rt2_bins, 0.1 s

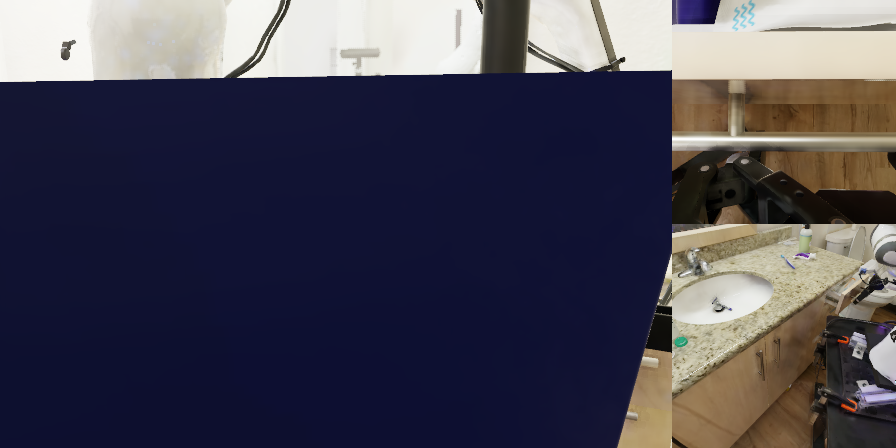R 462 11 -121, 20 33 -92, 84 -55 -1, 88. Camera 57 -594 232, 19 96 -23, 98 -20 0

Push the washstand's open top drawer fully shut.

0 134 137 127 135 124 128 0
